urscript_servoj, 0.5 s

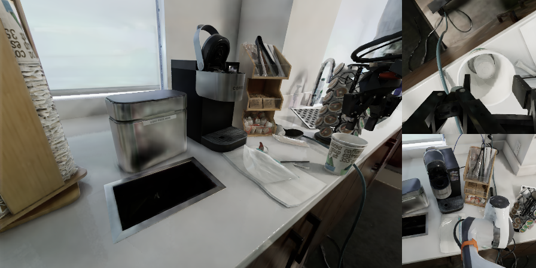R joints -9 -25 -13 -148 -7 123 17, 361 -150 168, -3 1 -100, 57 82 -1, 54. Camera 270 487 329, 74 -53 -42, -57 -82 4
servoj([-0.1658, -0.4285, -0.2185, -2.5861, -0.1137, 2.1454, 0.2983])
rq_move(98)

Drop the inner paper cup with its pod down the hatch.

servoj([-0.1679, -0.4203, -0.2288, -2.5767, -0.1165, 2.1803, 0.2928])
